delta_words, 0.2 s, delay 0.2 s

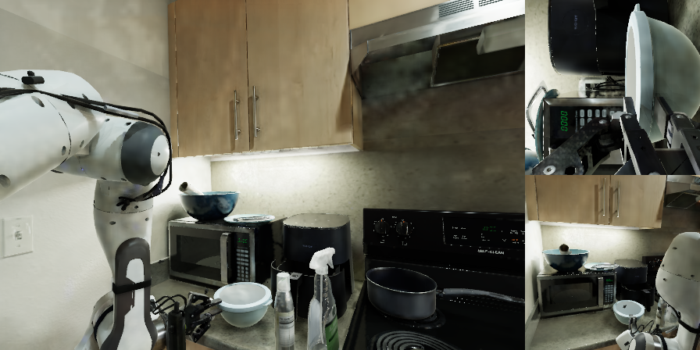R -146 383 772, 74 -1 67, 1 100 1, 24. Camera 472, 0 -1 100, 100 2 0

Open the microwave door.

R left 4 down 1 near 2 tipaway 0 close 1
